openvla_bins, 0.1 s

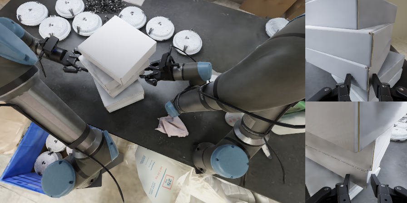R -49 -148 714, -88 -10 47, 27 -91 32, 43. L -330 -180 709, 92 34 20, -27 91 -31, 42. Camera 765, 4 -32 -95

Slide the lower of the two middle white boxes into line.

128 136 125 128 128 128 121 129 130 127 128 128 128 121
